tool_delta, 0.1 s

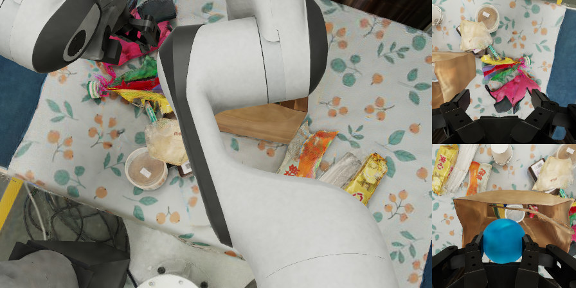R 74 817 285, 9 100 -2, -98 9 18, 45. L -157 803 317, 0 100 0, -98 0 19, 85. Camera 1125, 0 98 19, 100 0 0

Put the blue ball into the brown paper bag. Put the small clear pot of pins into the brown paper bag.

R501497544510501500460 L500500500500500500500
